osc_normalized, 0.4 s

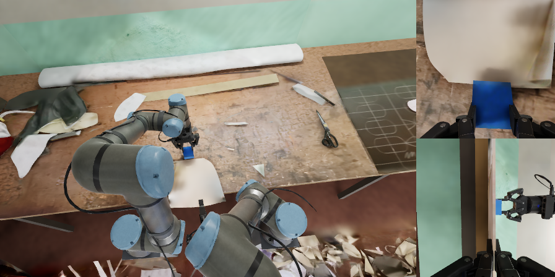R 137 33 6, 99 13 1, -1 0 100, 4. L 400 88 51, -29 -4 -96, -14 99 0, 44. Camera -128 -5 1039, 51 -1 -86, -6 -100 -2

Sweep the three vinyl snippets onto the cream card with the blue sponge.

[-0.388, -0.133, 0.110, 0.001, -0.024, -0.003, 1.00, -0.093, -0.477, 0.139, 0.001, 0.003, -0.389, 0.92]
